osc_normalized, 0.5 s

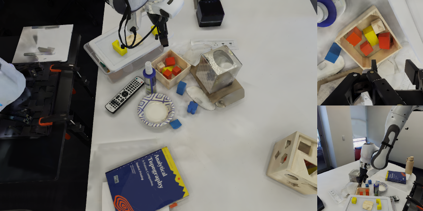R 555 183 195, 17 7 -98, -3 100 7, 48. Camera 493 -391 783, 3 44 -90, 100 -8 -1

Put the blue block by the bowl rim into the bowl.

[0.119, -0.398, -0.081, 0.039, 0.135, -0.379, -0.19]
